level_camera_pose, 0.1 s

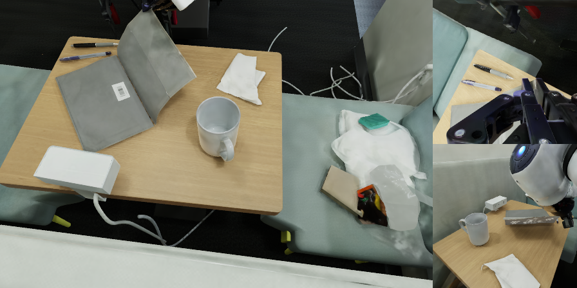R -172 423 612, -70 63 33, 71 57 41, 11. Camera 552, 0 89 46, 100 0 0
R457606403430563533571557541011

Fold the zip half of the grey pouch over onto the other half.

R447599397455577545586523546000
